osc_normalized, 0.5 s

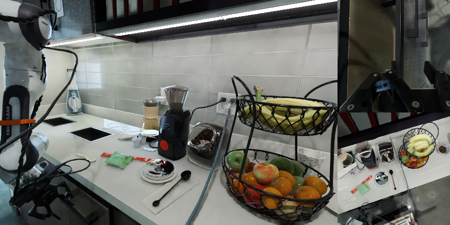R 281 143 -128, 40 -41 -82, -89 4 -46, 52. Camera 13 -479 402, 84 49 -22, 51 -86 3

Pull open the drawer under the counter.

[-0.225, 0.009, 0.009, 0.004, 0.146, 0.004, -0.19]
